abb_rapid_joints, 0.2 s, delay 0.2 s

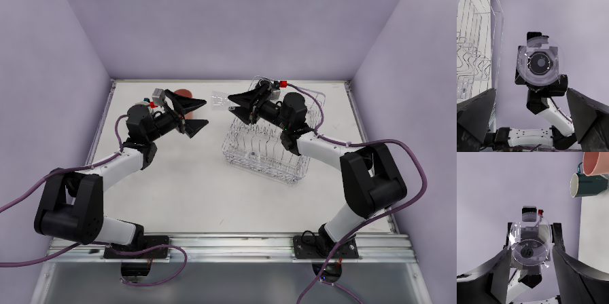R joints 23 97 55 43 -31 90, 391 -6 276, 58 81 0, 0 0 -100, 49. L joints -12 84 40 41 38 -90, 361 92 265, 64 -77 -3, 4 0 100, 87. Camera -111 12 855, 49 0 -87, 0 -100 0
T_ROB_R: MoveAbsJ [23.4,97.3,55.0,42.9,-30.8,90.4], vmax, fine, tool0;
T_ROB_R: g_MoveTo 48.5;
T_ROB_L: MoveAbsJ [-11.9,83.8,40.5,41.3,38.1,-90.1], vmax, fine, tool0;
T_ROB_L: g_MoveTo 87.4;

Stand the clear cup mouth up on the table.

T_ROB_R: MoveAbsJ [23.3,97.2,55.1,42.4,-30.9,90.4], vmax, fine, tool0;
T_ROB_R: g_MoveTo 6.1;
T_ROB_L: MoveAbsJ [-16.0,89.6,47.6,40.0,34.2,-90.0], vmax, fine, tool0;
T_ROB_L: g_MoveTo 88.4;
